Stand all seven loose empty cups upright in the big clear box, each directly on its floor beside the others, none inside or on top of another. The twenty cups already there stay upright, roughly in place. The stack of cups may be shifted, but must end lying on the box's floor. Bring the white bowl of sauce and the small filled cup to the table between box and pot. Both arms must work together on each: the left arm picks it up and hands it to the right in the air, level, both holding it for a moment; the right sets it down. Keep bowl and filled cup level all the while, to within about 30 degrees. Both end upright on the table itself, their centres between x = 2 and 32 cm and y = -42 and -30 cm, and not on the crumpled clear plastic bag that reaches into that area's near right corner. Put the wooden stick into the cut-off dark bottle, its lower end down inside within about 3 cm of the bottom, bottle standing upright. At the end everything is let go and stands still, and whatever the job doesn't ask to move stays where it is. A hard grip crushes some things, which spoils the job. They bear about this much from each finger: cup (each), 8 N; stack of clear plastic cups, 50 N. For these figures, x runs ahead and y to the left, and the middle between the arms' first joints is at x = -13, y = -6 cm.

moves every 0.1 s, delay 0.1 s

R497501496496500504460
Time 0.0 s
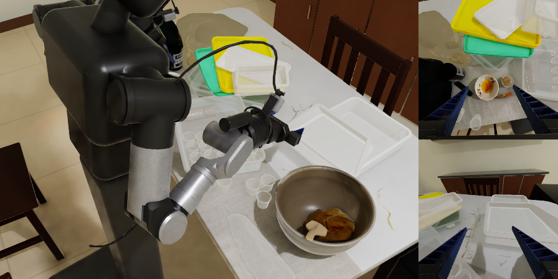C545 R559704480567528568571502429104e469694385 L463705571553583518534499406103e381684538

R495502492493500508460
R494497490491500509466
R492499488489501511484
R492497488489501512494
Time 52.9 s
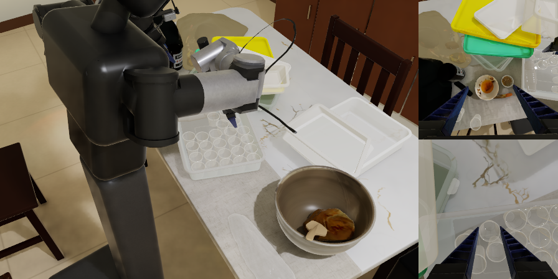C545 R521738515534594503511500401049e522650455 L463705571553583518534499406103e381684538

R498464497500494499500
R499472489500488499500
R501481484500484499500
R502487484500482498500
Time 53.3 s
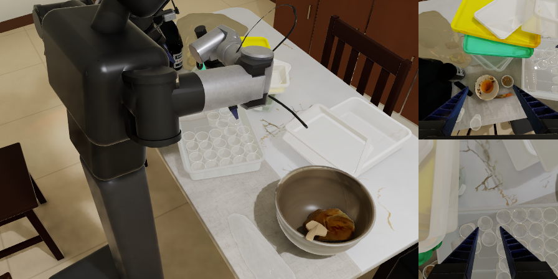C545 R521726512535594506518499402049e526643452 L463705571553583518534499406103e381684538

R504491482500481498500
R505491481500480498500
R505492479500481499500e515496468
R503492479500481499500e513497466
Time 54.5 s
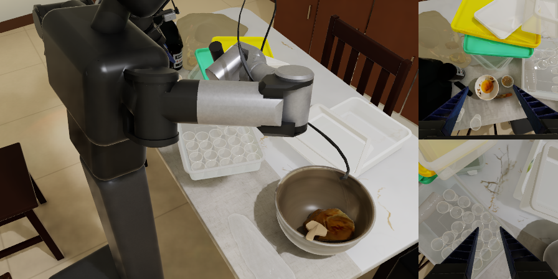C545 R529715488525591533586495449049e540630412 L463705571553583518534499406103e381684538

R504494478500482499500
R504495478499483499500
R504495479499482498500e490491466
R505494479500482498500e488491466
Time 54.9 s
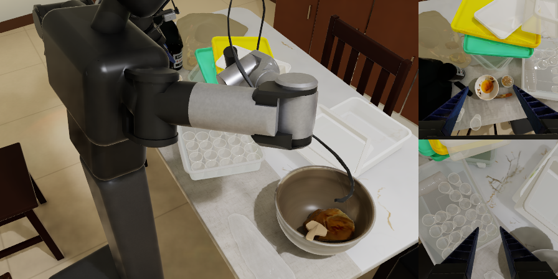C545 R532712478516590539597492479049e537624395 L463705571553583518534499406103e381684538

R505494479501483499500
R505494480501482499500
R505495480500482499500
R507496481500483499500
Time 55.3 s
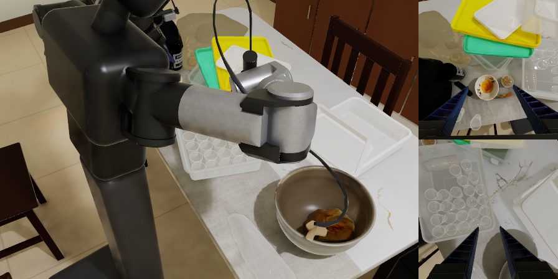C545 R534710471507590543599490505049e533620383 L463705571553583518534499406103e381684538

R506496484500484499500
R506497485500485498500
R507498487500492499500
R507499489
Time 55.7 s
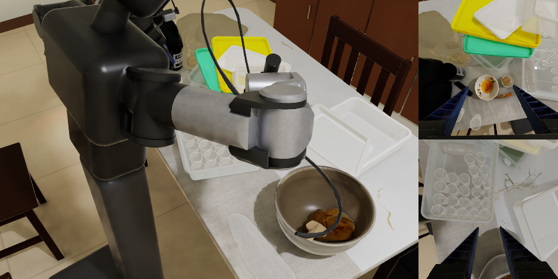C545 R536708463498590544594487532049e528616376 L463705571553583518534499406103e381684538

R505499492
R504499493
R504499494
R504499494
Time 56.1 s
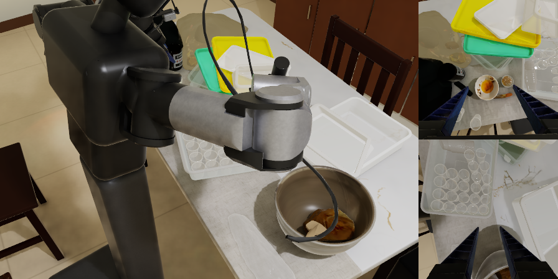C545 R538708460497590543594487532049e526614373 L463705571553583518534499406103e381684538

R503499493
R503499494
R502500497
hold
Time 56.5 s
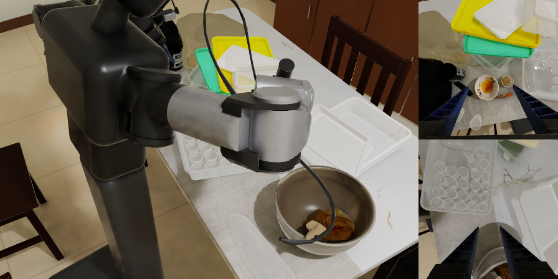C545 R540707457498590543594487532049e525614372 L463705571553583518534499406103e381684538

hold
hold
L495501498498499505460
L489501496496499510460
